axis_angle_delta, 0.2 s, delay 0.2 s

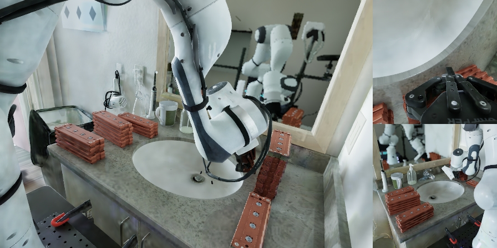R 581 -306 18, 43 -36 -83, 89 2 45, 0. Camera -44 -374 401, 81 45 -38, 52 -85 11

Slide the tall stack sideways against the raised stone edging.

position: 0.0 -1.4 -1.1; rotation: -0.75 -0.62 -0.23 0.1; gripper: 0.0
